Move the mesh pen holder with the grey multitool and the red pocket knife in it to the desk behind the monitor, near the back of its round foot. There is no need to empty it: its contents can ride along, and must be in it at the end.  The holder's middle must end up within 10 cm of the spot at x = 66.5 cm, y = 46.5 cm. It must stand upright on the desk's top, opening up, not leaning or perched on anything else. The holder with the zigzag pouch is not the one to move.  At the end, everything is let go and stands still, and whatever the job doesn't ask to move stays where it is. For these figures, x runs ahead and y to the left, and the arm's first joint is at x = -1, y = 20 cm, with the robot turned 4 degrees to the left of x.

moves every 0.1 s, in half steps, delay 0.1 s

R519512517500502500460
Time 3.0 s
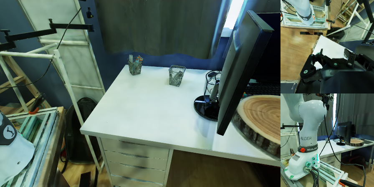C534 R458497364474595519476475594088e370434298

R536522532499506498460
R556534551499510498460
R566540564497512499465
R567538566497512499474
R570536569497514499484
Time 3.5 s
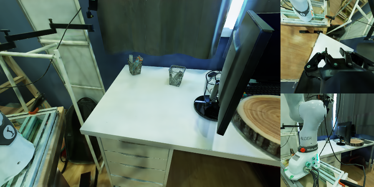C534 R465502369476595519478476595052e375432300

R573534570499516498493
R573534572499518498500
R555522555500514500500
R555524555499514498500
R560526558499516498500
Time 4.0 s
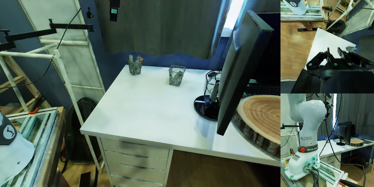C534 R475509378479596519484478596040e386429306

R567532566499518496500
R553524549499514498500
R556528551497514499500
R563530553497516497500
R571534558497518497500
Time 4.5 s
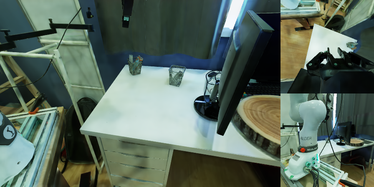C534 R484515388482596520492479597040e397428312

R557528544497514497500
R562532544494514496500
R566534545494516496500
R573538553494518494500
R557530542496514495500
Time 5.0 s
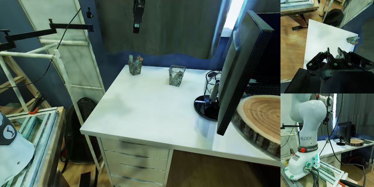C534 R494522396485597520500480598040e407429317

R560534545496516495500
R563536548496516495500
R569542554494518494500
R555532544494514496500
R557536548496514495500
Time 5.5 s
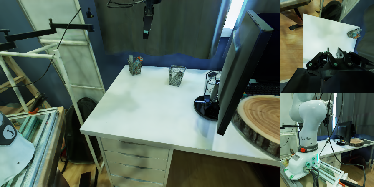C534 R503529404489598519508481598040e417432322

R561540553496516495500
R567544559496518493500
R552534548496514495500
R556538551497514497500
R560542551496516495500
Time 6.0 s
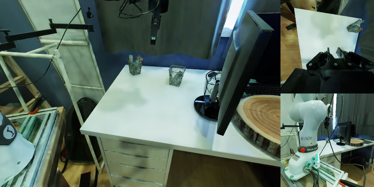C534 R512537412493598518516483597040e428436328

R568548557496518493500
R554538547496514495500
R555542549496514495500
R561546549496516495500
R569550554496518493500
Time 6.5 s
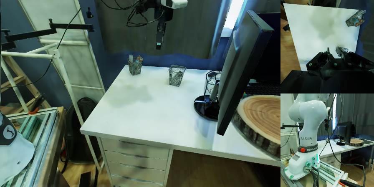C534 R520545420496598517524484596040e437442334

R555540542496514495500
R558546546496514495500
R561550547496514493500
R567556553496516493500
R555542542498512494500
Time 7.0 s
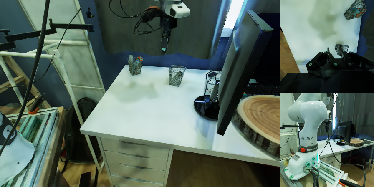C534 R528554427499599516531485594040e445451340

R555548544498512494500
R560552545497514492500
R563556548496514493500
R552546541496512493500
R547544539496510493500
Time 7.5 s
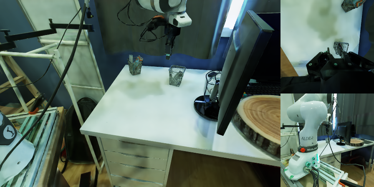C534 R536563434501599515537486592040e451461347

R543538532496510495500
R540532529496508495500
R536528524496508495500
R532522519496506495500
R526518514497506497500
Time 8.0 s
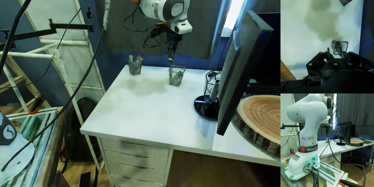C534 R541570440504599515540485590040e455470352

R523514511495506498500
R520514510495506498500
R520514508495506498500
R518514509495504498500
R515510506495504498500
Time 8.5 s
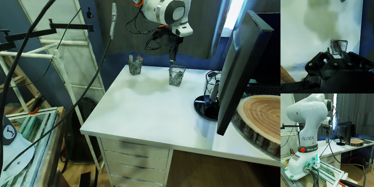C534 R543573442505599515542485589040e456475354

R511506502495504498500
R508502499493504498500
R507500496493502498500
R505498496496502499500
R505498496
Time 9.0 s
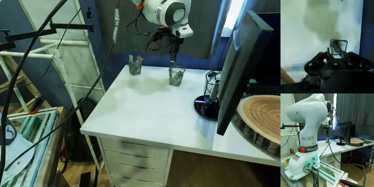C534 R545575443505599514542485589040e457478355

R505498496
R503500497
hold
hold
hold
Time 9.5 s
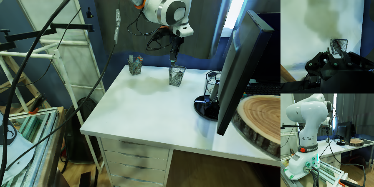C534 R545574443506599513543486589040e457478356

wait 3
R502516506
R506532511
R510556516
R513574521
R513580521
R515578520
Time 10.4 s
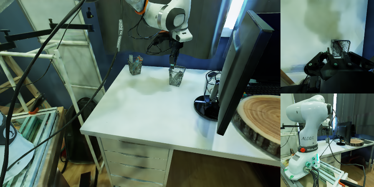C534 R545580444505599512543487589040e458483357

R515562518
R517548518
R516528516
R515516514
R515506512502500495460
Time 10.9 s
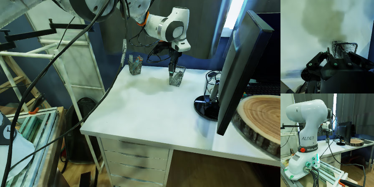C534 R546593445504599511543488589040e459493360

R512502511502500495460
R509502508503500497463
R506502506503502497472
R506502504501502497482
R506502504501500497491
